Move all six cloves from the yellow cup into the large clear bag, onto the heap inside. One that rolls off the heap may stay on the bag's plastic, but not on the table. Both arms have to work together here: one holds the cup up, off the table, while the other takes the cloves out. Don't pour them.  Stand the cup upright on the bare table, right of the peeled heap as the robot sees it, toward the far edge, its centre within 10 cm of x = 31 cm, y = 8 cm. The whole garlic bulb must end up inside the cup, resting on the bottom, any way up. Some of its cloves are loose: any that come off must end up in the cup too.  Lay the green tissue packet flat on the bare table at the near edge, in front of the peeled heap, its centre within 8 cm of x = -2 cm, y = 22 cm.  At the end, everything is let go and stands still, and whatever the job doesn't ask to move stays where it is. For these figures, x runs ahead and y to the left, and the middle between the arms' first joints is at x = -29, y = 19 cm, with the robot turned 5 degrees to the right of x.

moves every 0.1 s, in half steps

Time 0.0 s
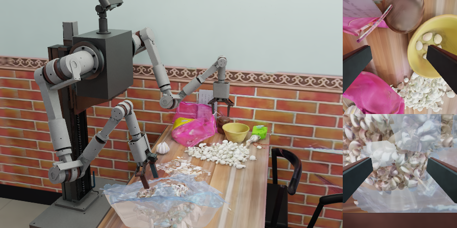C521 R487706594529595490463501407079e410696607 L575704778503600500593498464078e506681771

L499506485498490488487
L498514473494480479487
L494522460491472469468e417544501
L493524452491464463477e391554511
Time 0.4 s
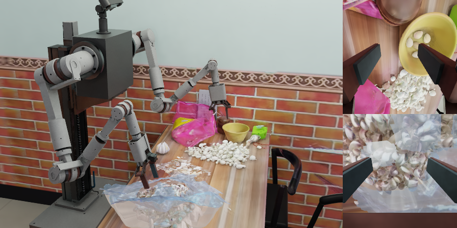C521 R487706594529595490463501407079e410696607 L576706772523597498596477483050e495686770

L489522464494472472476
L486522473494482483489
L493512486497492491494e470520524
L496504495e500514528
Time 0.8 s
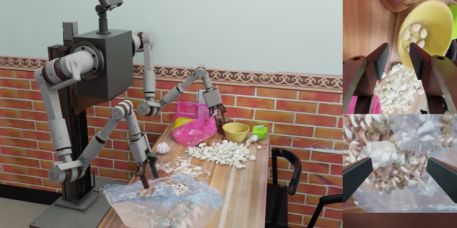C521 R487706594529595490463501407079e410696607 L575709766536593498593464495032e481691771

L500502504
hold
hold
L508528497
L517552494499500498500
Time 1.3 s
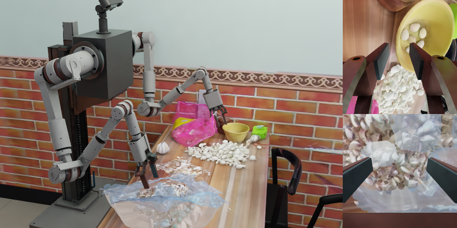C521 R487706594529595490463501407079e410696607 L577712765537593497593463495032e481692773

L516554496501500497487e494524558
L513546500502500499487e507526570
L507526508502500499484
L500508504500500500492
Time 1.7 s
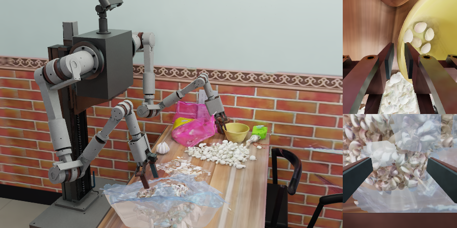C521 R487706594529595490463501407079e410696607 L579720765537593498593463495014e480696783

L501500502500500500493e520508544
Le527510556
hold
L501502502
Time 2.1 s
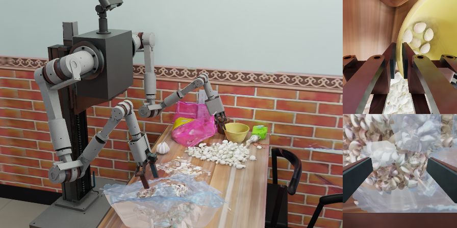C521 R487706594529595490463501407079e410696607 L579720765537593498593462495009e483697788

L497502499501500502492e518504538
L498500501501500502492e524506549
L502500506
hold
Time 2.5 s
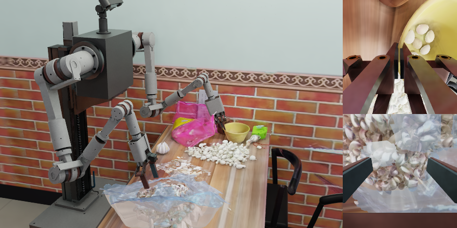C521 R487706594529595490463501407079e410696607 L579720765537593498593463495002e485698792

hold
hold
hold
hold
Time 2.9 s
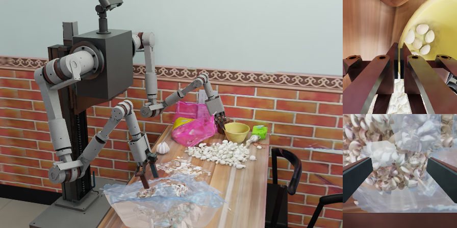C521 R487706594529595490463501407079e410696607 L579720765537593498593463496002e485698793

hold
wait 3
R501490502 L500494500
R503482501 L502486499
R507472502 L505470496
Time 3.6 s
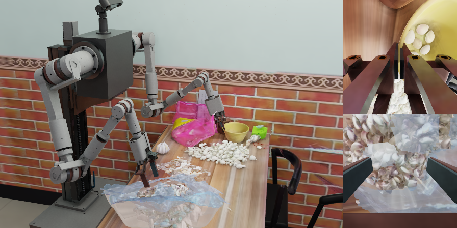C521 R488704594528595490463501407079e412695606 L579719766536593498593464495002e487697793

R507466502 L506456493e538490505
R510460505 L510444488499504498499e549484505
R511454507 L513436484499508498499
R518452513e554476480 L515432477499516498499
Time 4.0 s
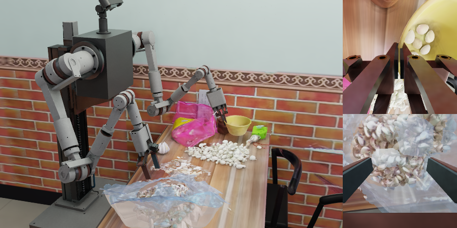C521 R489695596528595490463501407079e422692603 L580707763536593496593464491002e497693792

R523452521e560474482 L514430469500524500499
R520464520503510501500 L518436461500532500499
R520474520508520504500 L520440456499540498499
R519482523510524505494 L516456451499548498499
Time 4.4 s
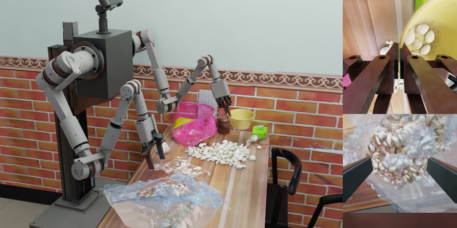C521 R493688600525596491453504412079e434688604 L583694753534593486586463465002e509687789

R518486521512526504494 L517468447499554498499
R517490523512526504493 L509480439500556500499
R519494527510526505500 L505490432500556500499
R521496528510526505495 L493498424500550500499
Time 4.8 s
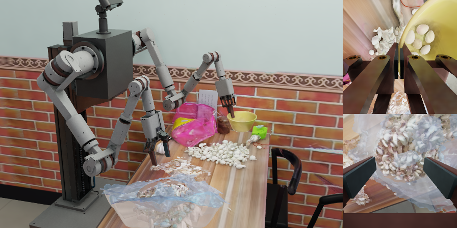C521 R497686605520598494435509424071e443685610 L584690739525593473564463432002e516682790

R522496530512526504500 L484502416500544500499
R520498531513526506495 L471508410500540500499
R520500531511526507500e527490526 L459510406500536500499
R523500532510526505495 L444512401500528500499
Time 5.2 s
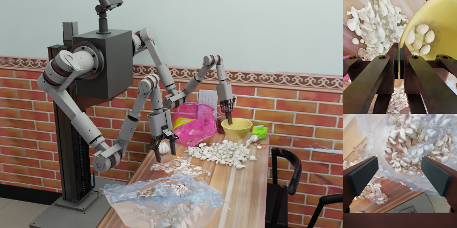C521 R501686611515599499420512441065e449683616 L577692720517593467541463417002e518679785

R520500531510526505500 L435514398500520500499
R521500533512526504494 L424514398500518500499
R523500532513526506500 L420516404500516500499e488500474
R521500533513526506495 L414514406500514500499e492498479
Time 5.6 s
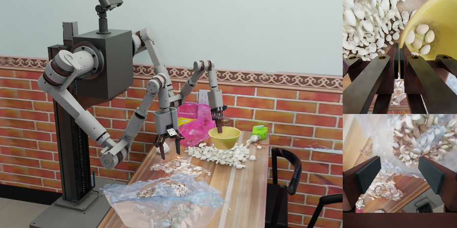C521 R505686618511599505409512460059e454681624 L561695698513593465530463412002e514679777

R521500533510526505500 L411514409500514500499
R521500533510526505495 L408512408500512500499
R520500531513526506500 L405512410500510500499e487492466
R520500531513526506495 L405512411501510502499e498486473
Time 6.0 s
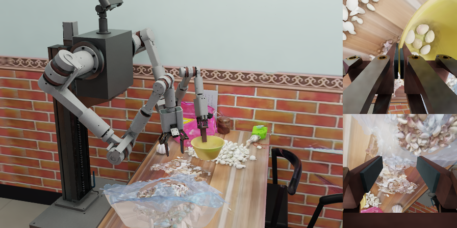C521 R509687625508599512402510481053e458679632 L541698678509593464523463410002e509679769

R520500531510526505500 L411512420502510499499
R519500529510522503500 L422508427500508500499
R516500526510520503500 L426508432500506500499e495482468
R512500521508518504500e507494506 L438506442500506500499e507480478
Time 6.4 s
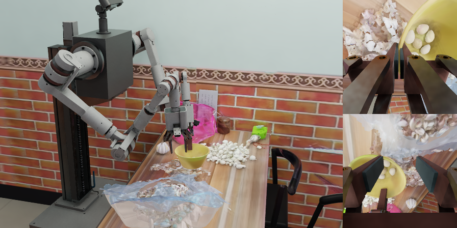C521 R513687631508598518400508499051e461677639 L524700663507593464518463409002e507676762

R513500519508514504500e504496499 L451506454500506500499
R510500511505510502495 L464504466
R506500511503510503495 L472502476500502500499
R505500509503508501500 L484502485e514488497
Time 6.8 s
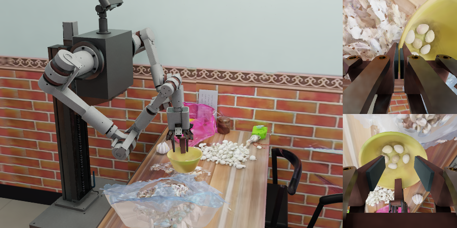C521 R515687633508598521401506508047e461676640 L517700656506593464516463408002e506674757

R505500507503504501500 L491500493e522488502
R501500504e498502488
Re497504486
hold
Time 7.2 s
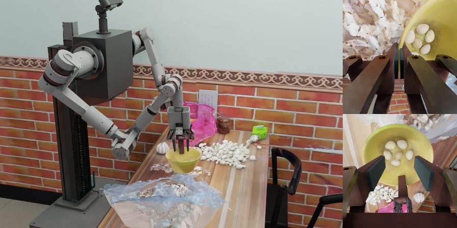C521 R516687634508597522401506510047e461676639 L517700655506593464516463408002e508672758

hold
hold
hold
hold
R504512518508498488495
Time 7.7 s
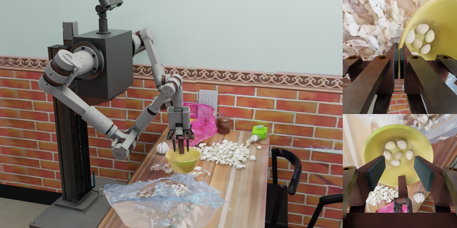C521 R516687634507597521401506510047e461676639 L516700655506593464516463408002e508672758

R509524535520496478495
R508544544523496476492
R511558547525496476495e425550534
R504562533515498488500e436544511
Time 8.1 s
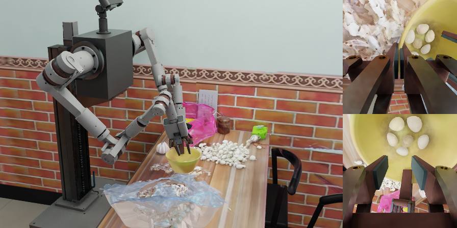C521 R519696643525589538403523509037e449685647 L517700655506593464516463409002e508672758

R499560515
R499532509
R498508505
hold
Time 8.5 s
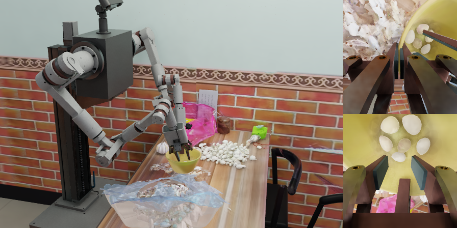C521 R519702644525589538403523509037e444688649 L517700655506593464516463409002e508672758

hold
R505514509
R513530519
R510534520
R506534517e477516485
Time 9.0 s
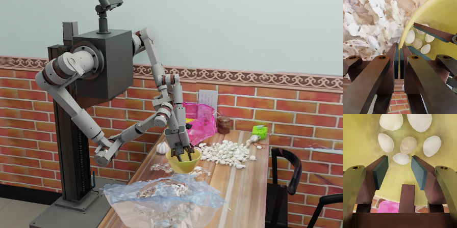C521 R522707648526589538403524510037e442689650 L517701656506593464517463408002e508672758

R503520509501500502473e481514473
R497508499499500503473
R500500500500500500484
R500500500500500500484
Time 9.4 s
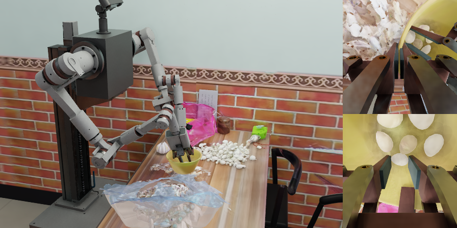C521 R522709648525589538403523509028e441690647 L517701656506593464517464408002e508673758

R500500500500500500484
hold
R496474495
R492448490
R490420474497498499490
R485402461e555470441
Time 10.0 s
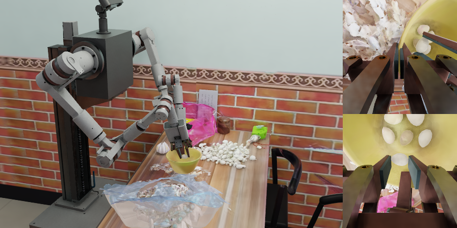C521 R519697645524589539403522508028e447687642 L517701655506593464517463409002e508672758

R475428426491486503490e549470407
R462462392481472507490
R460482380479472508490
R457494379480472510490
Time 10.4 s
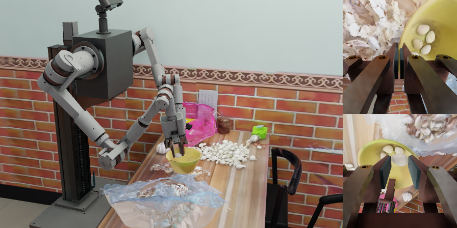C521 R511689624512594531403517486028e452681620 L517701655506593464517463409002e508672758

R454504376480474510490
R456508380480474510490
R455516384481472511490
R455520384480472510490
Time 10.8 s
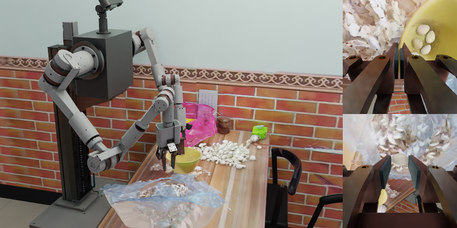C521 R501691599499598518408506462028e447678600 L517701655506593464517463409002e508672758

R466544414488484507490
R481568449495494504490
R488566479
R492554496
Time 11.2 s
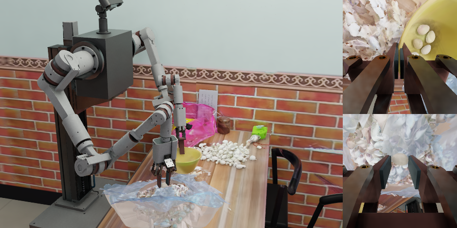C521 R497703589496599514410502457028e439681594 L517701655506593464517463409002e508672758

R498528501500500500514
R498506501500500500508
R500500500500500500505
hold
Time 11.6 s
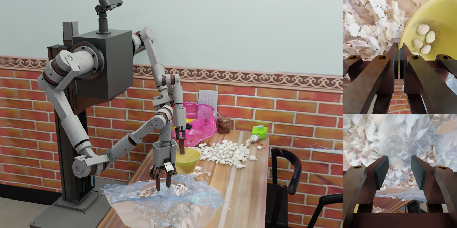C521 R497706590496599514410502457036e437682594 L517701655506593464517463409002e508672758

hold
hold
hold
hold
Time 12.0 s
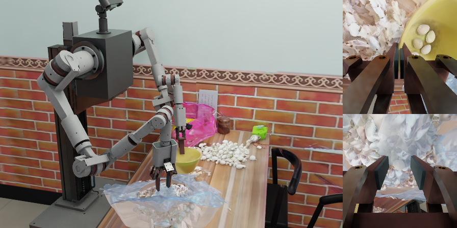C521 R497706590496599514410502457035e437682594 L517701655506593464517463409002e508672758

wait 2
R500474500
R501446502
R510436520502512499500
R516434539504526499500
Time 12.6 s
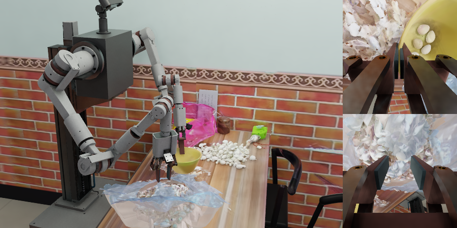C521 R498695592496599515407502463035e443679596 L517701655506593464517463409002e508672758

R527456560509542497500
R532480574513556495500
R529490585514560497500
R531494589514560497500
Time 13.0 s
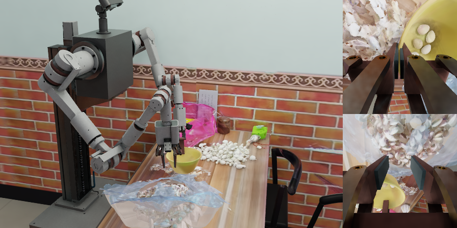C521 R504690608507597523400505507035e450680611 L517701655506593464517463409002e508672758

R531496589514560497500
R531496591514560497500
R529498585514558497500
R526502582514558497500
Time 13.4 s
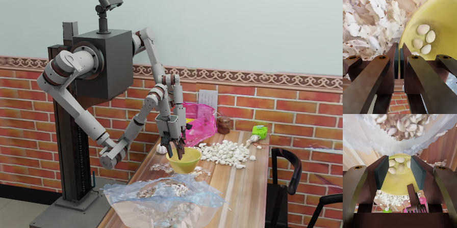C521 R510690625520595525415504552035e452683633 L517701655506593464517463409002e508672758

R525510572514558497494
R522516564514558497494
R518534553510542498494
R515548546508524499500e446528537
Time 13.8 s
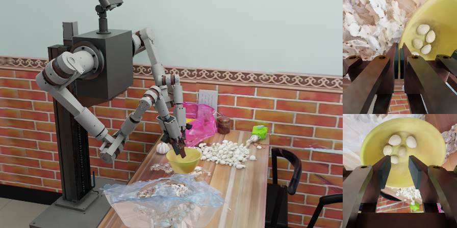C521 R516695638532592523441500580028e446686653 L517701655506593464517463409002e508672758

R508550527504512500500e448530498
R503550508
R501530502
R499508503e493506492
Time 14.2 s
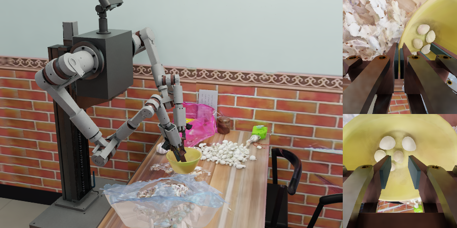C521 R517703640532592523443499582028e439690653 L517701655506593464517463409002e508672758

Re497504491
hold
hold
hold
R507518502
